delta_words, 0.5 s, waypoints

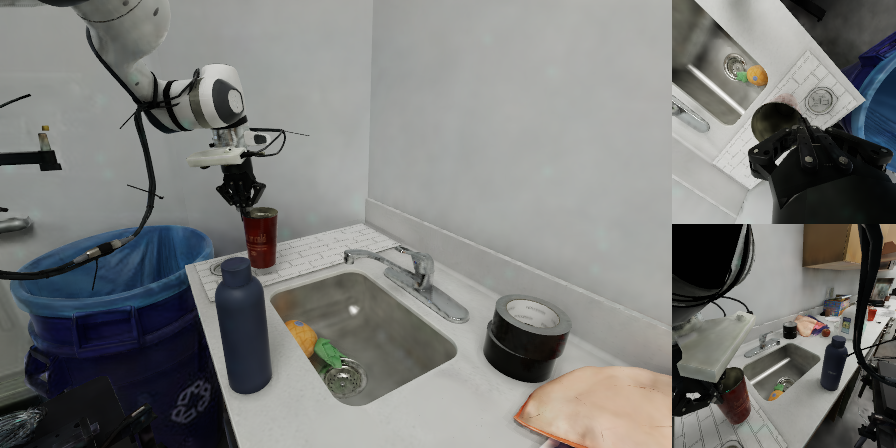R -231 285 788, 7 100 -5, -96 8 28, 5. Camera 447, 0 36 93, 100 1 0

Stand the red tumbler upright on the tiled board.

R right 7 down 28 away 12 tipaway 1 tipright 2 close 5
